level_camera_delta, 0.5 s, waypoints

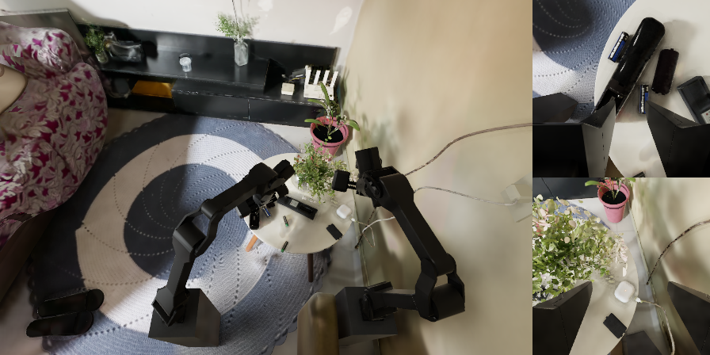R 311 736 473, 13 81 57, 97 0 -23, 76. L -11 864 472, -13 97 23, 86 -1 51, 29. Camera 959, 1 83 56, 100 -2 0

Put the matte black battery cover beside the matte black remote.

R458609449475561513499 L354491494500500501509
